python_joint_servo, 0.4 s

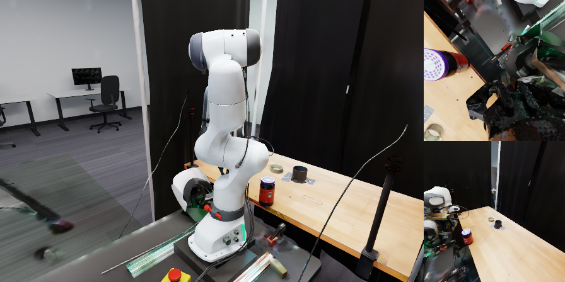R joints 24 -12 23 -168 6 148 -15, 212 203 100, -8 -11 -99, -82 57 0, 31. Camera -542 -565 696, 60 73 -34, 77 -63 0
arm.servo_j([0.421, -0.209, 0.397, -2.932, 0.111, 2.591, -0.268])
arm.gripper.move(0.031)

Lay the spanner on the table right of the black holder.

arm.servo_j([0.405, -0.100, 0.420, -2.997, 0.069, 2.793, -0.271])
